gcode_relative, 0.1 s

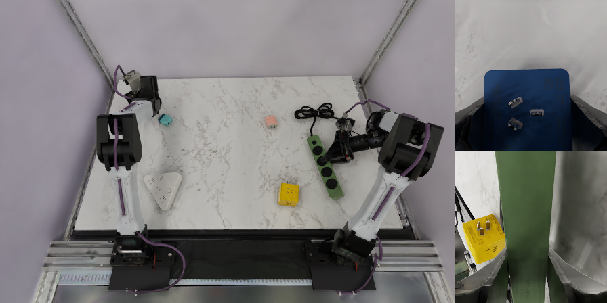R 322 -319 41, 8 85 -53, 9 -53 -84, 32. L 592 403 42, 62 59 -52, 69 -73 -1, 61. Camera -111 15 855, 50 3 -87, 1 -100 -3

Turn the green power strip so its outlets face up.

T1 G91 G1 X0.5 Y-0.3 Z-2.1 A0.4 B0.0 C-0.2 S0.0
T2 G91 G1 X0.0 Y0.0 Z0.0 A0.0 B0.0 C0.0 S21.0
